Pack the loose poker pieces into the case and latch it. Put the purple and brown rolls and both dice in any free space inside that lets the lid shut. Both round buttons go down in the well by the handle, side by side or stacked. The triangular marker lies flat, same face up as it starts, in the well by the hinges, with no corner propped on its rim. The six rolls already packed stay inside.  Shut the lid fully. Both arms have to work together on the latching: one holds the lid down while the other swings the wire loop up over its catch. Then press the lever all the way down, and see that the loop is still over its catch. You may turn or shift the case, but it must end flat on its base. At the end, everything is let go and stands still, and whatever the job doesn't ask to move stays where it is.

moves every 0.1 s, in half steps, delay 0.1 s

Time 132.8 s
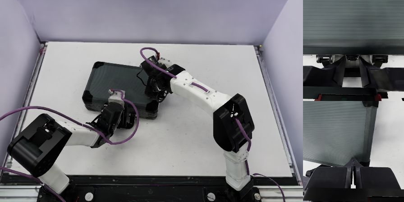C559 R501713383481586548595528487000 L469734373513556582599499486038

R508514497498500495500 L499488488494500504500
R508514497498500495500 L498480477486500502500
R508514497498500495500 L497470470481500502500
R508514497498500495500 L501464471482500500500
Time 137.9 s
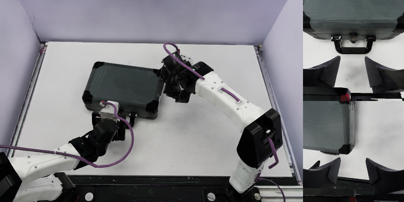C559 R519698374483586547596526487070 L466719355512548587599501486070

R498508504
R498508504
R498506504
R498506504
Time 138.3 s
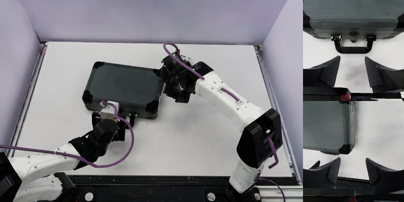C559 R519699374483587547596526487070 L466719355512548587599501486070

R498502504
hold
R501496503
R499496502
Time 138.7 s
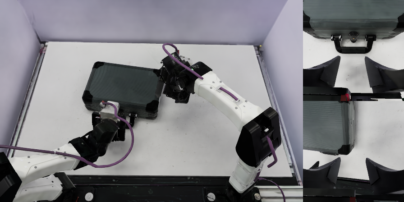C559 R518700374483587546596525487070 L466719355512548587599501486070

R499496502
R499496502
R499496502
R499496502
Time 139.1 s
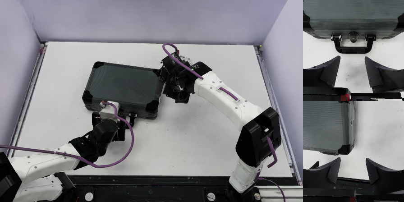C559 R518700374483587546596525487070 L466719355512548587599501486070

R499496502
R501496503
R501496503
hold
